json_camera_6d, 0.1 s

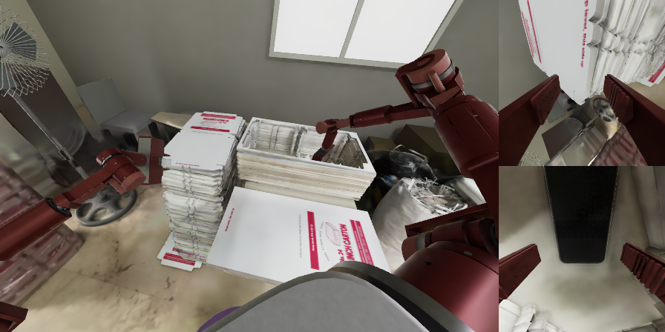R 376 35 966, -5 75 66, -68 46 -58, 92. L -351 -15 716, -2 2 100, -5 100 -2, 50. Base. Head -28 40. Camera 693, 5 -76 -65
{"right": {"position": [0.376, 0.035, 0.966], "rotation": [0.734, 0.474, -0.486, -0.677, 0.455, -0.578], "gripper": 0.092}, "left": {"position": [-0.351, -0.015, 0.716], "rotation": [0.999, 0.046, 0.021, -0.046, 0.999, -0.020], "gripper": 0.050}, "base": [0.000, 0.000, 0.000], "head": [-0.486, 0.698]}

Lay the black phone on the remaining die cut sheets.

{"right": {"position": [0.377, 0.047, 0.972], "rotation": [0.735, 0.470, -0.489, -0.677, 0.455, -0.579], "gripper": 0.092}, "left": {"position": [-0.351, -0.015, 0.716], "rotation": [0.999, 0.048, 0.021, -0.048, 0.999, -0.018], "gripper": 0.049}, "base": [0.000, 0.000, 0.000], "head": [-0.486, 0.697]}
